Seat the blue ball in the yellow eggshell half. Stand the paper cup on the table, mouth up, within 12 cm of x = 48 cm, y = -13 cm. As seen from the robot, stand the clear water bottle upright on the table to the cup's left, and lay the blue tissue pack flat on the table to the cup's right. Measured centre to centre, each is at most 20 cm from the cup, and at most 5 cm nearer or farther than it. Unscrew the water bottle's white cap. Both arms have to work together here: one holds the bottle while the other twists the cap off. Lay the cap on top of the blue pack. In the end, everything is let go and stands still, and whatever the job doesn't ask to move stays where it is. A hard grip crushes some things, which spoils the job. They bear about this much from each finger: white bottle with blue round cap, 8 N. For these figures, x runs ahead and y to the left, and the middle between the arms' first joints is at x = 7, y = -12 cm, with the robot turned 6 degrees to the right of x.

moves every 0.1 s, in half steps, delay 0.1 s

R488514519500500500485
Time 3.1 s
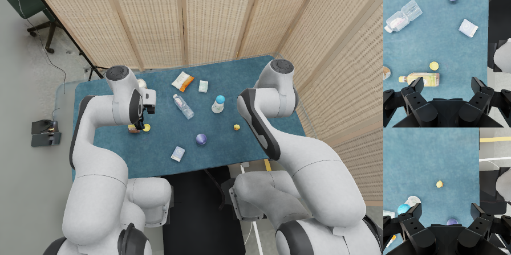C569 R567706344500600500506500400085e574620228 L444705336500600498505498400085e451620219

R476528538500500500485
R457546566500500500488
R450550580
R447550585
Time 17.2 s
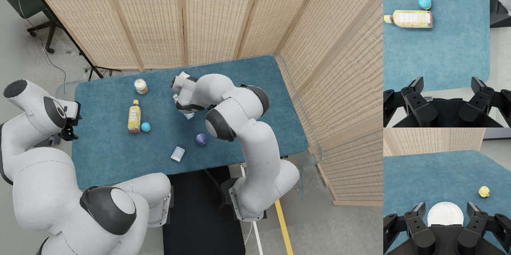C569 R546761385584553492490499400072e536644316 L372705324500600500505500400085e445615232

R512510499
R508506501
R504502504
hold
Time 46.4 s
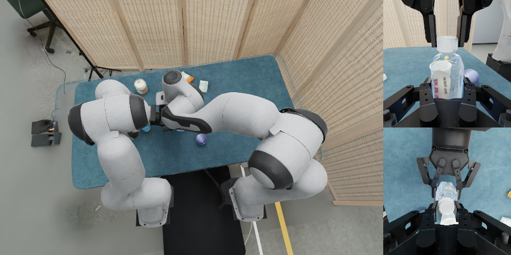C569 R482733353500600500483500599027e557615279 L484751353598521499499500400044e441630306

R502506498500440502490
R502506498498436502490
R500502500500450500490
R502498500498486500490
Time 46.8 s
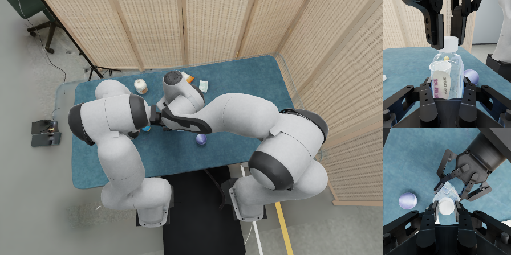C569 R482733353500600500435500576027e557615279 L484751353598520499499500400044e441630306

R500486502 L498504502
R500476500 L496508502
R500480500 L498506500
R500490500 L498504500
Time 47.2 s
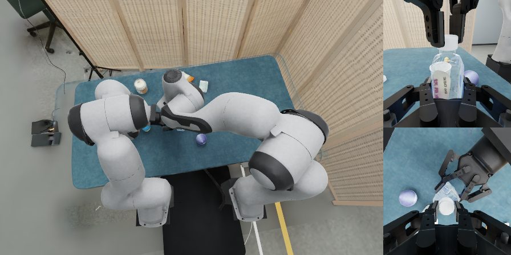C569 R482731353500600500433501574027e558615278 L484750353598520499499500400044e441629305

hold
hold
hold
hold
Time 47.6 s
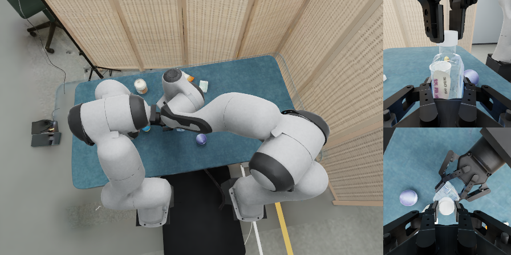C569 R482730353500600499433501574027e558615278 L484751353598521499499500400044e441629305

hold
R502482498 L500500502500500500540
R504466498500502500490 L500500502500500500540
R520466502500506500490 L500500500500500500540
R536482504500508500490 L498504500500500500534
